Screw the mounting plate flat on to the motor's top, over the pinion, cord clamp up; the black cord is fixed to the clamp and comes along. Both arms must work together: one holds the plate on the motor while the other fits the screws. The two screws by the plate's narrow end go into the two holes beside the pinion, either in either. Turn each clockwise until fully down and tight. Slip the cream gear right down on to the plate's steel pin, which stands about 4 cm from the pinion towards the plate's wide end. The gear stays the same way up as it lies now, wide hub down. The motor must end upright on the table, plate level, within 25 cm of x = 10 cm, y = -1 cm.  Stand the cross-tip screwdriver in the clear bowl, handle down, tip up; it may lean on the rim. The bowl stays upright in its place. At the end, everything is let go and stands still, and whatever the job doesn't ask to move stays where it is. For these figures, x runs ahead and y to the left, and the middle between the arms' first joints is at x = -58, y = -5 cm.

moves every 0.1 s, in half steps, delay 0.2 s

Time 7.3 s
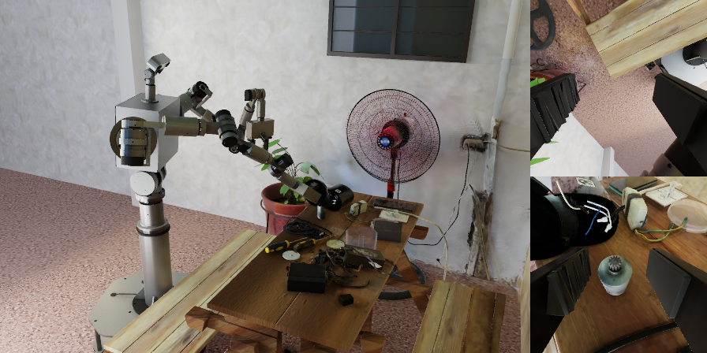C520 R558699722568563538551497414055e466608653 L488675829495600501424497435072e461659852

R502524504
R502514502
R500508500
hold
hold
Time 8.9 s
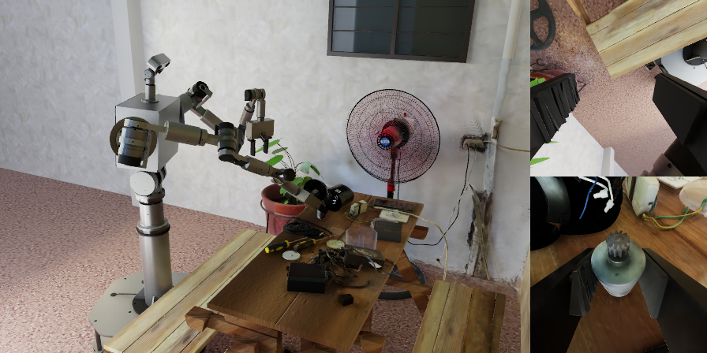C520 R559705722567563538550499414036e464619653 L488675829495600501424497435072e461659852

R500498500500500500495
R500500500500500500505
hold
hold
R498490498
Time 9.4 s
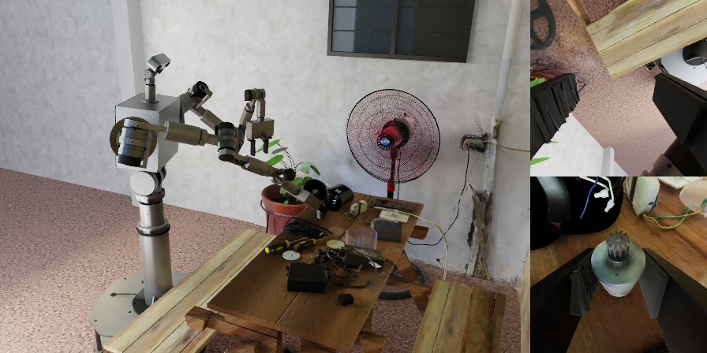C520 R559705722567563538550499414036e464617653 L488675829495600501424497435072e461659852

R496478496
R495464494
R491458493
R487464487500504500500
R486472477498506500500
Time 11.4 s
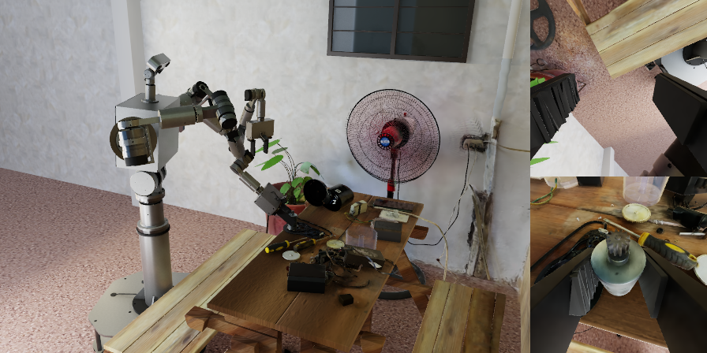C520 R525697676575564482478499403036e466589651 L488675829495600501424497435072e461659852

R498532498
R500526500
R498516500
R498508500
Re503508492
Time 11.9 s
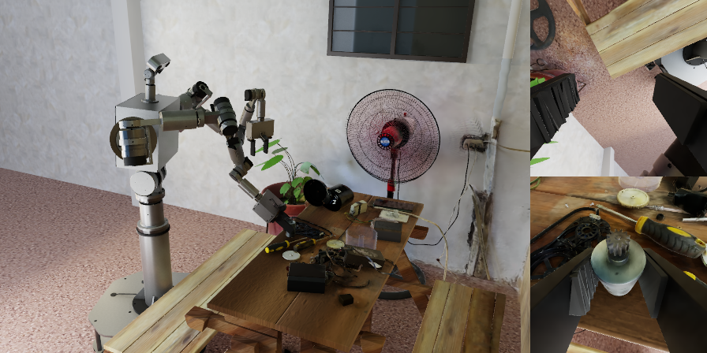C520 R524704674574565482477499403036e466594651 L488675829495600501424497435072e461659852

Re503506492
hold
hold
hold
R500502500
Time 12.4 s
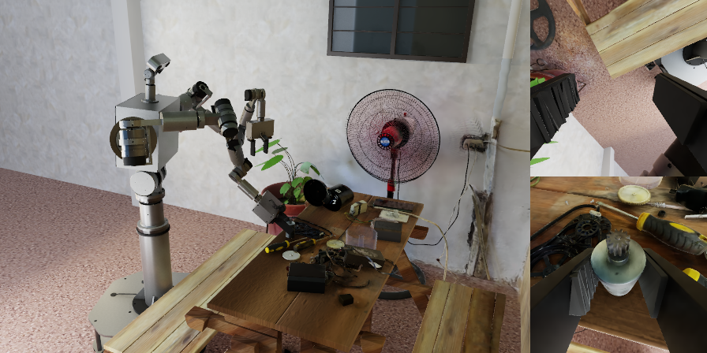C520 R524704675574565482477499403036e467596651 L488675829495600501424497435072e461659852

R500504500
hold
R500504500
R500506500
R500506500
R500504500
R500504500e503512490
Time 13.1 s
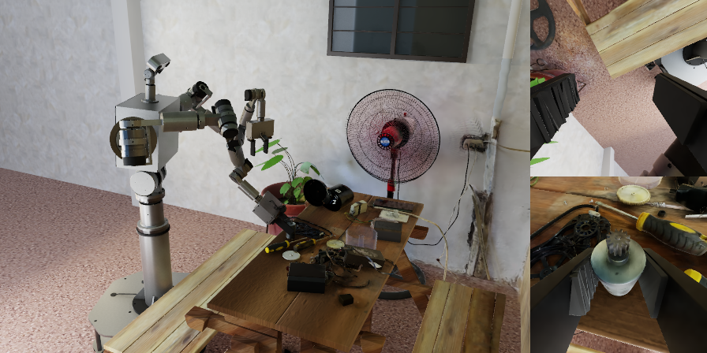C520 R525705675574564482477500403036e467597650 L488675829495600501424497435072e461659852

R500504500e505514487
R498508500
R500506500
R500500500
R500500500
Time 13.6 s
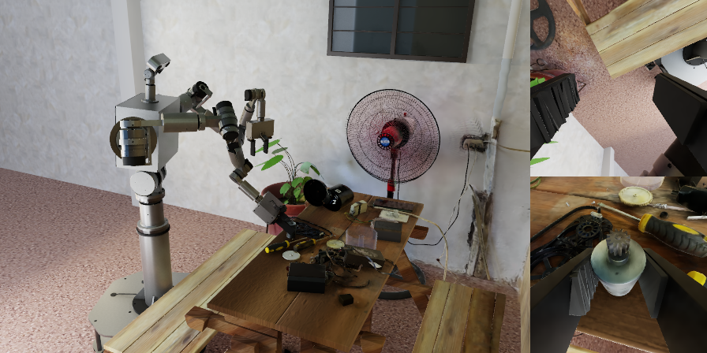C520 R525705675575563482477500403036e467598649 L488675829495600501424497435072e461659852

hold
hold
R500502500500500500516
R500500500500500500516
hold
hold
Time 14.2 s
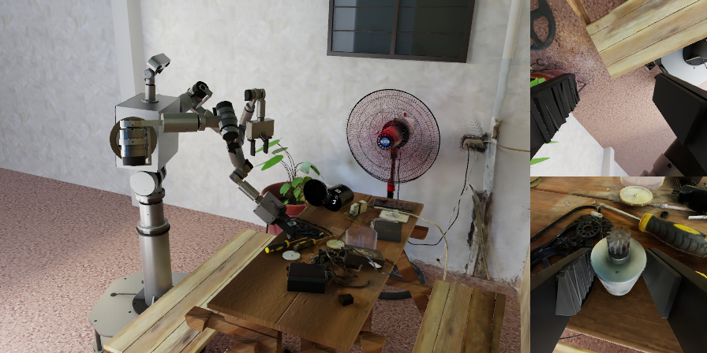C520 R525705675575564482477500403049e467598649 L488675829495600501424497435072e461659852

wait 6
R500492500
R500482500
R500462500
R500448502
R504446502
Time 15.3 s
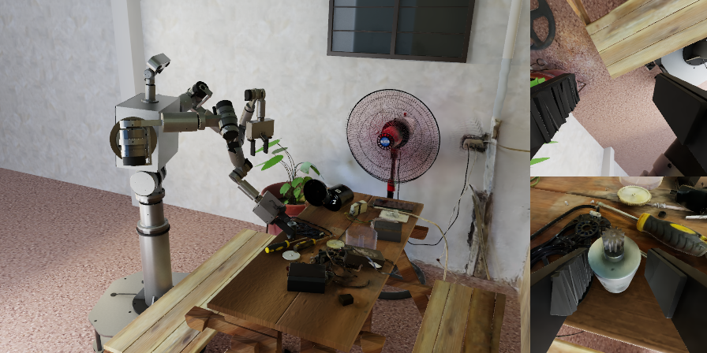C520 R525702675575564482477499403052e467595648 L488675829495600501424497435072e461659852

R502450500
R502460500
R502468502
R500480500
R502488500
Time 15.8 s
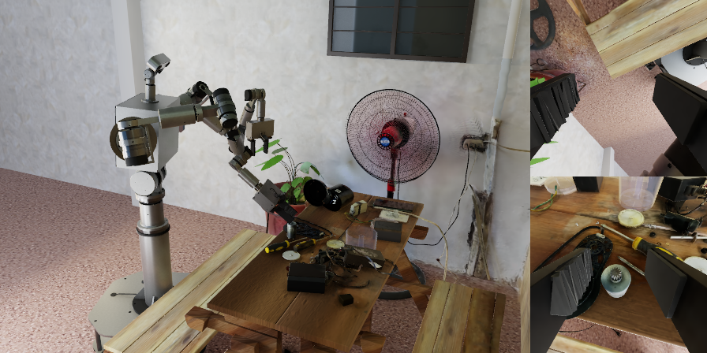C520 R525690675575564482477499403052e467586646 L488675829495600501424497435072e461659852

R500494500
hold
hold
hold
R509500507502506502513
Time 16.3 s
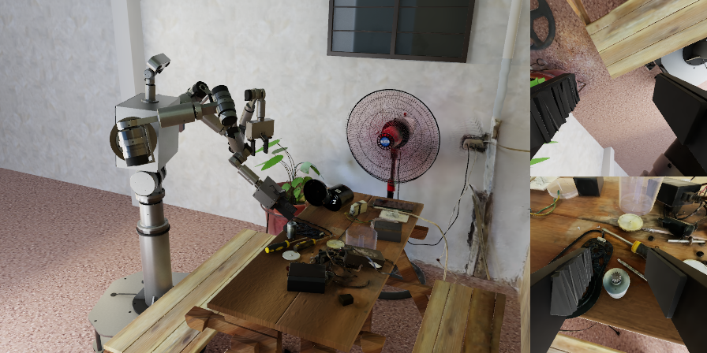C520 R525689675575564482477499403052e466584646 L488675829495600501424497435072e461659852

R517502514503512506513
R530506523505522510500
R539508532507530513500
R542508536508532515500
R542508536507534513500
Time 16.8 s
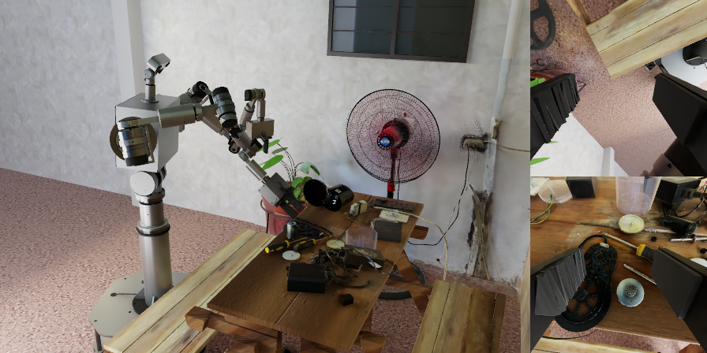C520 R532688679567569473462501407065e465590650 L488675829495600501424497435072e461659852

R533512531507530511500
R531512525507526511500
R518524520505516508500
R509532511504510504500
R503536506
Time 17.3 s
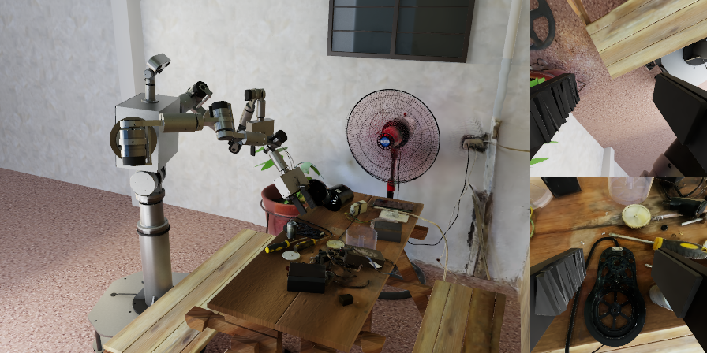C520 R541690686552577463441500419065e460604664 L488675829495600501424497435072e461659852

R498536502
R498526500
R498516500
R500508500
hold
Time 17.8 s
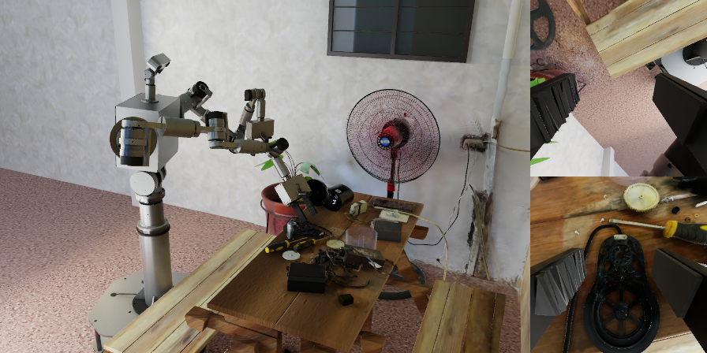C520 R542698688550578463439501421065e453615674 L488675829495600501424497435072e461659852

hold
hold
R500506498500500500495
R500512498500500500495
R498518498498500500491
R498522496498500500491
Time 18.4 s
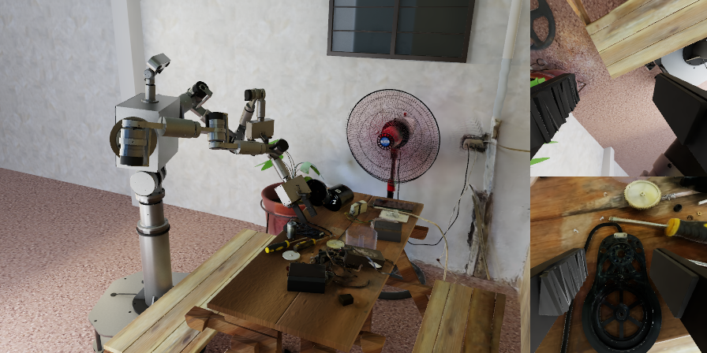C520 R542700688550578463440501420061e453616674 L488675829495600501424497435072e461659852

R498524496498502502491
R500524498498502502491
R498522498502500500491
R498512500500500500491
R500502500500500500491
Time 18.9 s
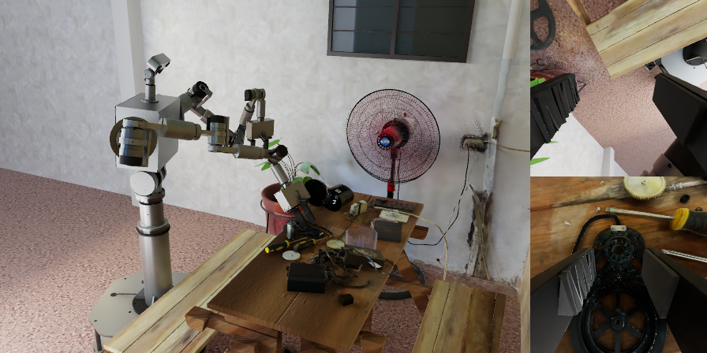C520 R542706687551578464440502420041e452618673 L488675829495600501424497435072e461659852

R500500500500500500491
R500500500500500500491
R500500500500500500491
R500500500500500500491
R500500500500500500494
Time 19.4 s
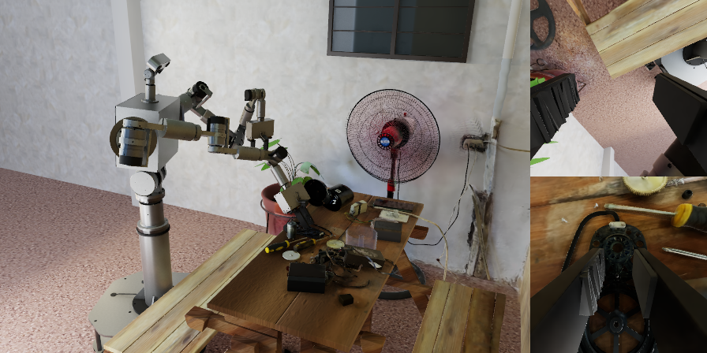C520 R542706687551578464440502420025e452619673 L488675829495600501424497435072e461659852

hold
hold
hold
R500502500500496500500
R500504500498494500500
R502504500498492500500e518494476
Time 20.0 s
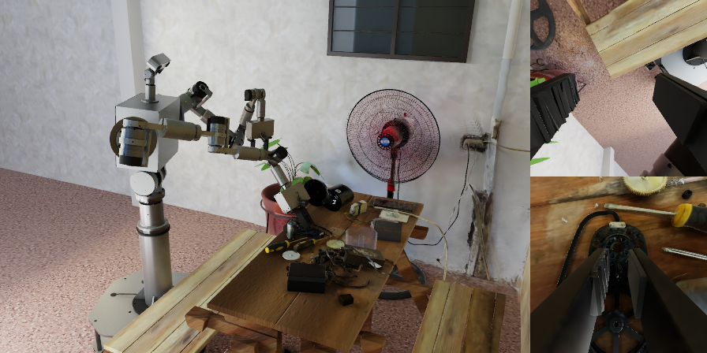C520 R540707688551579465442502419018e453619672 L488675829495600501424497435072e461659852

R502504498500492498500
R502502498
R503502494498496500500
R502502496498494500500
R502502496500494498500
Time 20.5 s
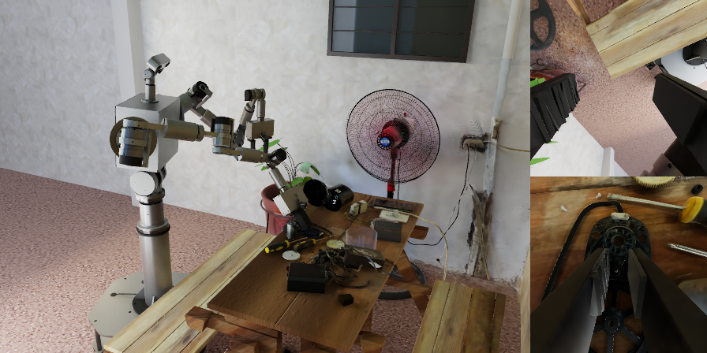C520 R541709687553578467446501416018e457618666 L488675829495600501424497435072e461659852

R502504496500494498500
R502502496
R500500496
R500500496
R499500494
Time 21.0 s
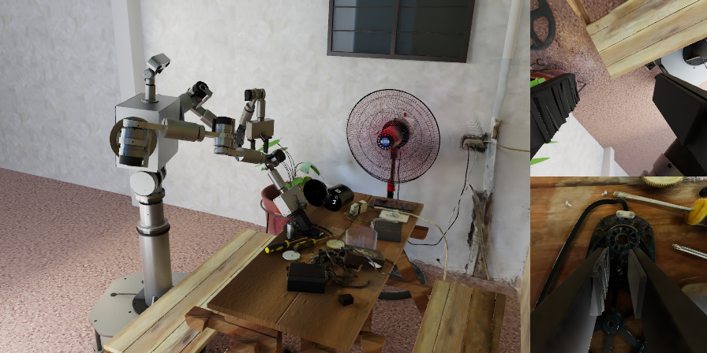C520 R541709688555578469450500413018e459617664 L488675829495600501424497435072e461659852

R499500494
hold
hold
R500502498
R500504500
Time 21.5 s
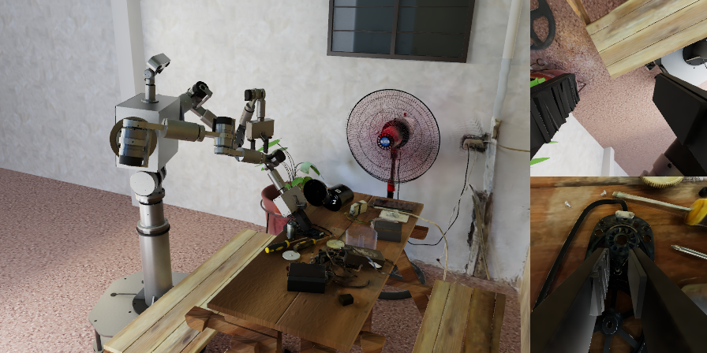C520 R541709688555578469450500413018e459617663 L488675829495600501424497435072e461659852

hold
R500504500
R500506500
R500506498
R498504500
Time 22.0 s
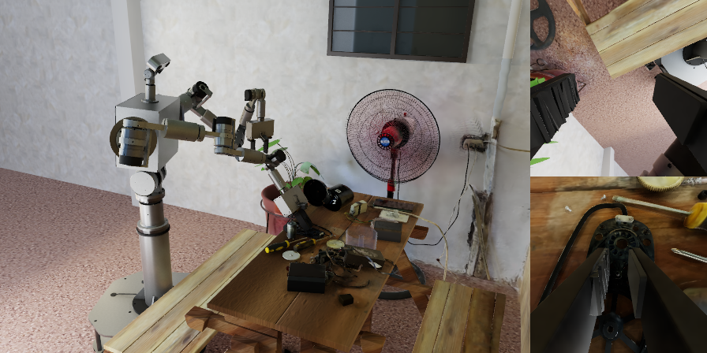C520 R542709687555577469450501413018e459617664 L488675829495600501424497435072e461659852

R500504500
R500504500
R500506500
R500506500
R498504500
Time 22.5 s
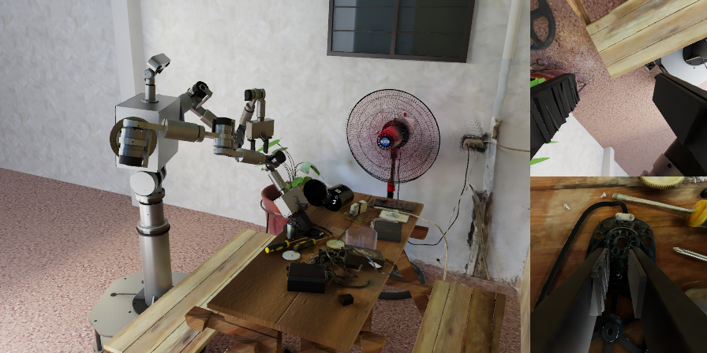C520 R542710687555577469450501413018e459618664 L488675829495600501424497435072e461659852

R500504500
R500506500e499510494
R500506498e501510492
R498506500
R500500500
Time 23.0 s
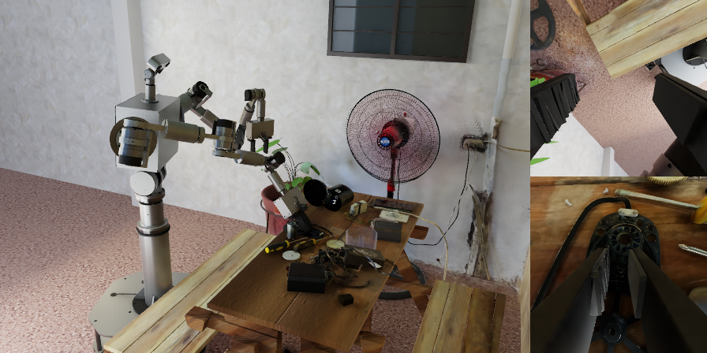C520 R542711688556577469451501413018e458620665 L488675829495600501424497435072e461659852

hold
R500500500
R500498502
R498496502
hold
hold
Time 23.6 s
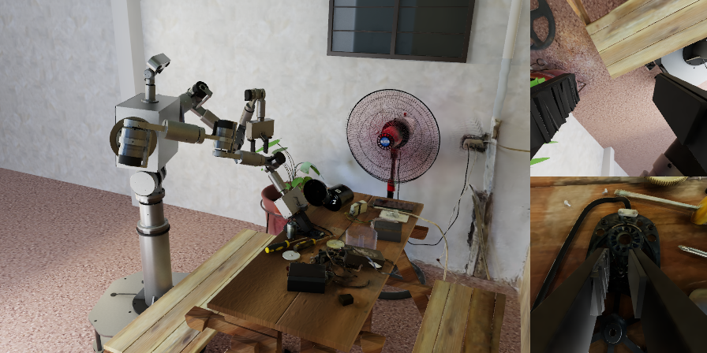C520 R542711688555577469451500413018e458620664 L488675829495600501424497435072e461659852

R500500500500500500482
R500500500500500500482
R500498500500500500491
R500498500500500500491
R500500500500500500491
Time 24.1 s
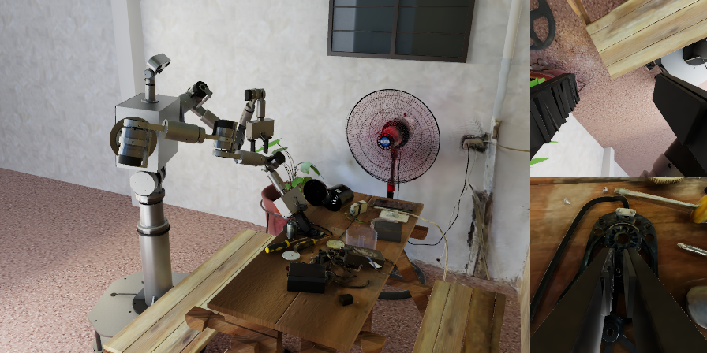C520 R541711688555577469451500413009e458620664 L488675829495600501424497435072e461659852

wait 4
R502488504
R503478506
R503464508
R505450512
R505438508
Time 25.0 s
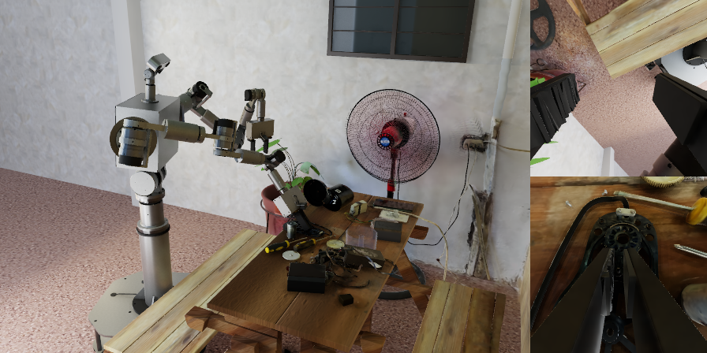C520 R541707688555578468450500413009e459617663 L488675829495600501424497435072e461659852

R502432504
R504436502
R502440504
R498452500
R494464497
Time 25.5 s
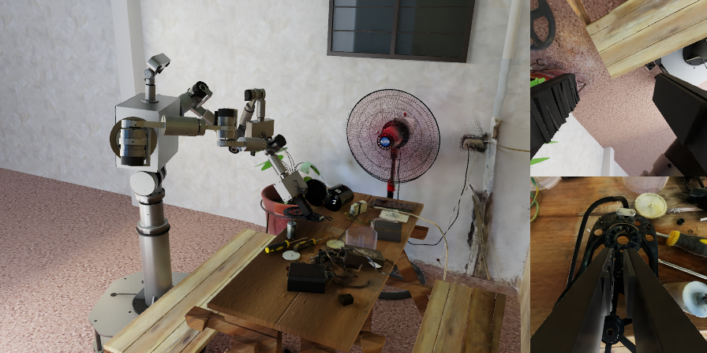C520 R541691690554578468451499413009e463607658 L488675829495600501424497435072e461659852

R481478490500492500491
R468488485500486500491
R451494475500480498491
R437498470500476498491
R432498464500474500491
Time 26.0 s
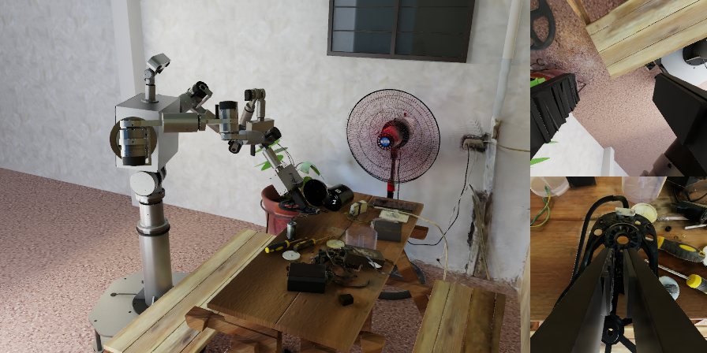C520 R535686688557578473457500410009e467599648 L488675829495600501424497435072e461659852

R430498467500474500491
R439498468498478500491
R441498474498478500491
R452500479500482500491
R462500482500486500491
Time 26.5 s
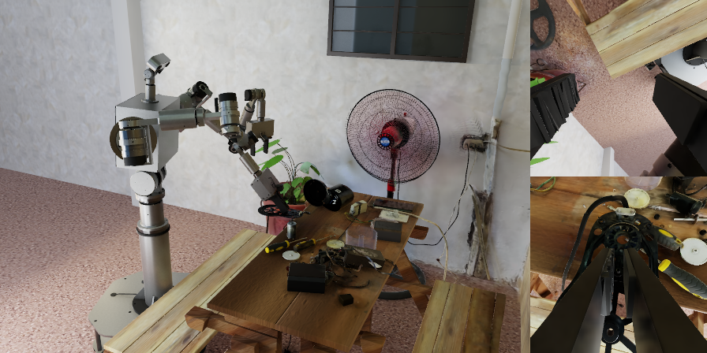C520 R515686679562578488481500402009e469589630 L488675829495600501424497435072e461659852

R475506488500490500491
R485512493
R496514496
R500514500
R500506500
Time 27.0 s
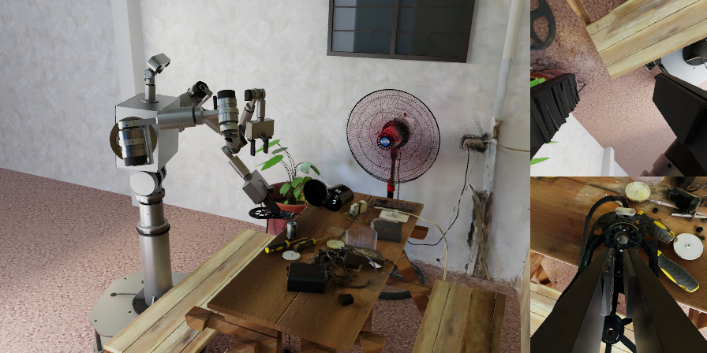C520 R510687676563577493488500401009e469587625 L488675829495600501424497435072e461659852

hold
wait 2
L500502498e500500500
L501504490498502500500e498500500
L504504482496504498500e498500500
L505506471494504499500e498502498
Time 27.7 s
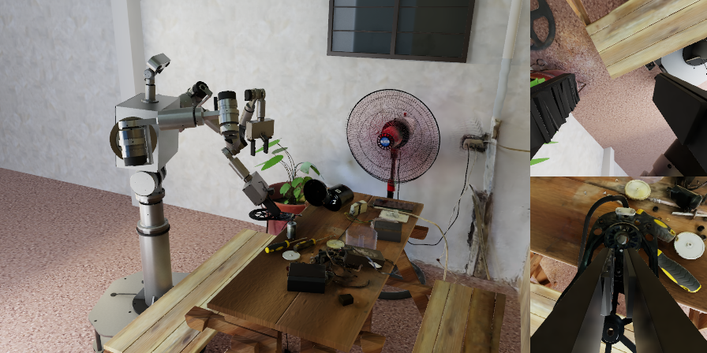C520 R510688676563577493488500401009e469587625 L488675828496600500423497436072e461659852

L506510463490506499500e498502498
L507512453488508497500e498502498
L507512445488508497500e498502498
L504512437486510499500e498502498
L501514428482510500500e498502498
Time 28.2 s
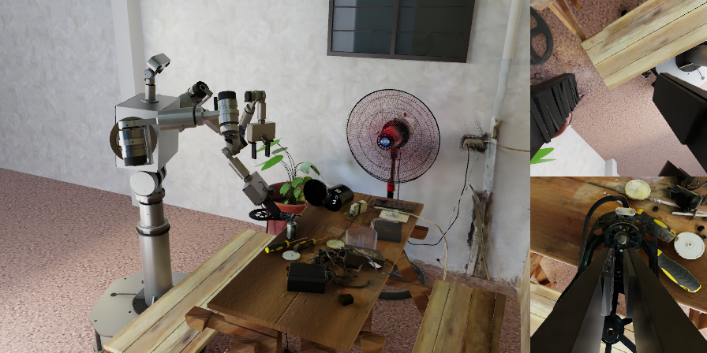C520 R510688676563577493488500401009e469587625 L490677818498600492420493440072e461659852

L498514420480510500500e496504498
L494514414480512502500e498502496
L489512409478512502500e498502496
L485510403474510503500e496504498
L478506398472510505500e496504496
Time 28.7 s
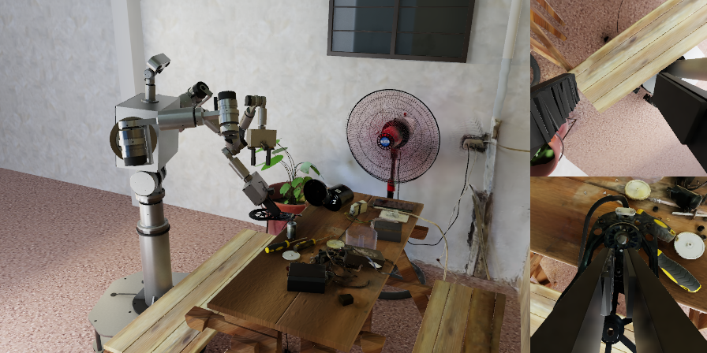C520 R510688676563577493488500401009e469587625 L489681794496596471414482453072e460660851

L472504396473510507500e495504494
L467500393473510507500e496504496
L461496393471510509500e496504496
L455492394469508511500e492506497
L451486392467504511500e492508497
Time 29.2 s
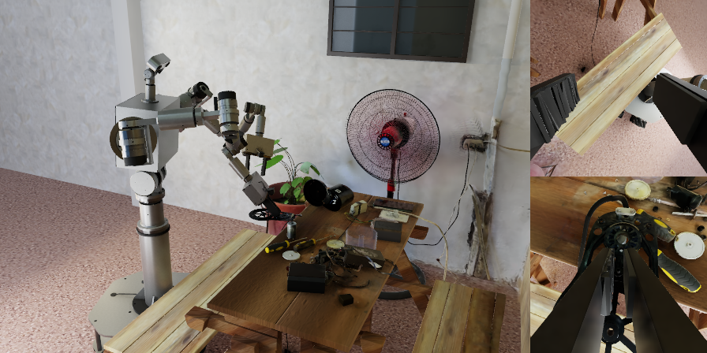C520 R510688676563577493488500401009e469587625 L482680764486583446412465468072e459661850

L450482396467504513500e492506497
L450480402468502517500e493506495
L451474406468500519500e493506495
L451470410468498521500e493506495
L456468416468496521500e493506493
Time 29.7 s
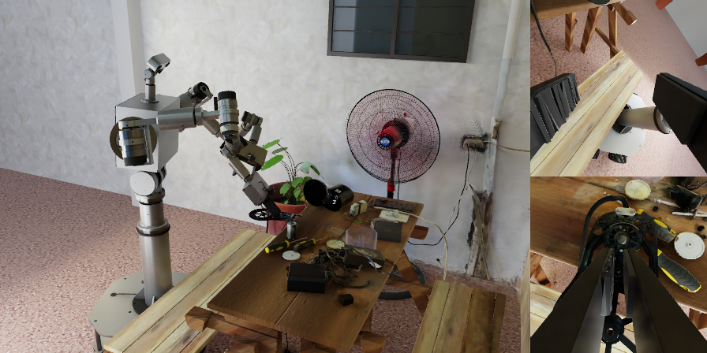C520 R510688676563577493488500401009e469587625 L470675738476561424417447484072e458662849

L460466421470494521500e491508493
L465466429472492523500e493508493
L471466434472490525500e491506495
L480470442472486527500e491508495
L489474449476484526500e491508495
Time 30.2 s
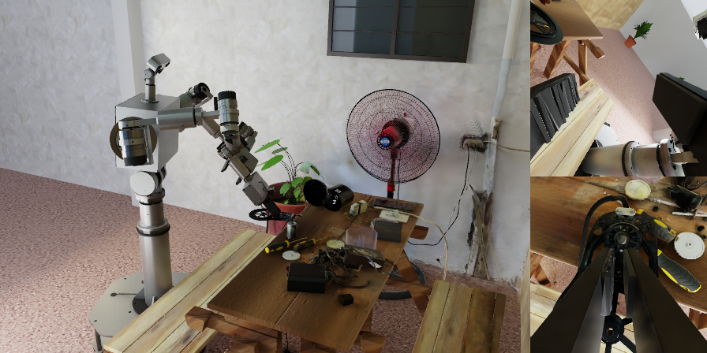C520 R510688676563577493488500401009e469587625 L460664716472529408431428498072e456664847

L496478456478484526500e491508493
L502482462478482526500e491508493
L511488467483480528500e491506493
L515498472484478526500e491506493
L520506480486476523500e491508493
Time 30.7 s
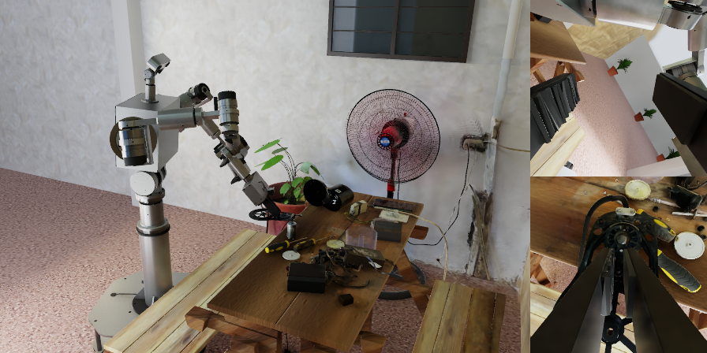C520 R510688676563577493488500401009e469587625 L460657703485501401451413507072e453666846

L523514486488476525500e491508493
L525520492490478523500e489508493
L528526495492476523500e489508493
L526532501494476521500e491506493
L527536505496476520500e485510493
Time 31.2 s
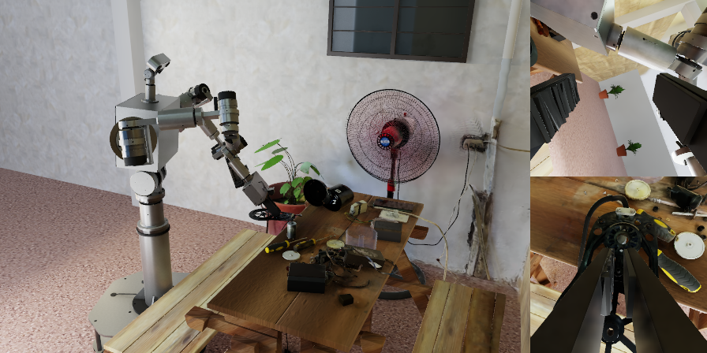C520 R510688676563577493488500401009e469587625 L468660699513487402472404509072e451668844

L527540509498476518500e489508493
L523544514500478518500e491506495
L522544518502478516500e492506497
L520544520501480514500e492506497
L518542520501480512500e493504495
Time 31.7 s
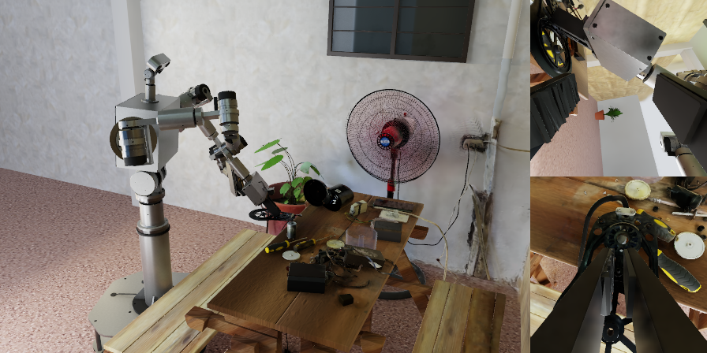C520 R510688676563577493488500401009e469587625 L476669702535489407486401507072e449669842

L514542521503482510500e493504495
L510538521503484510500e494504497
L510534521503486508500e494504497
L506530518503488506500e496504498
L506526516503490506500e496502496
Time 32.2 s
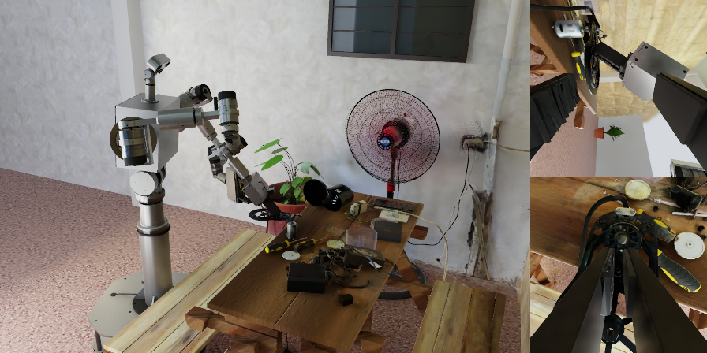C520 R510688676563577493488500401009e469587625 L481680708553495416496400503072e447670841

L503520512503492506500e496502498
L503514510502494504500e498502498
L501508506e500500500
Le500500500
hold
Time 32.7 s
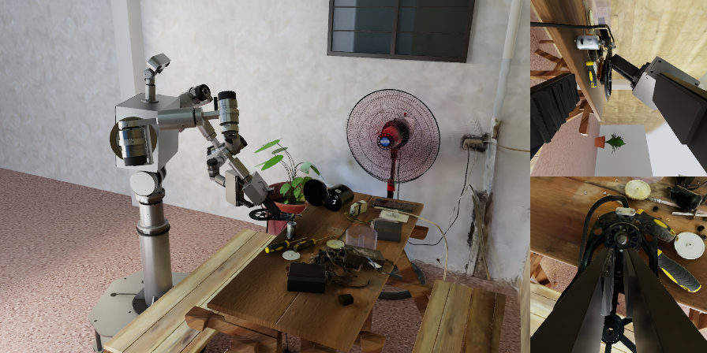C520 R510688676563577493488500401009e469587625 L482685711559499419500400501072e446671841

hold
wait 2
L505502491500500500460
L512504483500500500460
L527506463500500500480
L537510448500500500491
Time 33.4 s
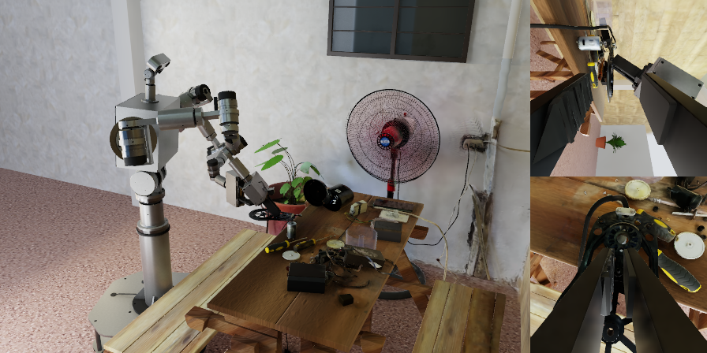C520 R510688676563577493488500401009e469587625 L483686710559500419500400500041e447671839

L537506448
L534506453
L526506461
L521504470
L514502481
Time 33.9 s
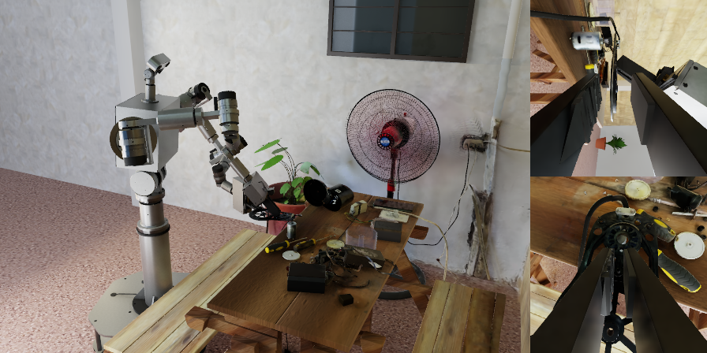C520 R510688676563577493488500401009e469588625 L492689697559500419500400500028e450670827

L509502489
L503500494
hold
hold
hold
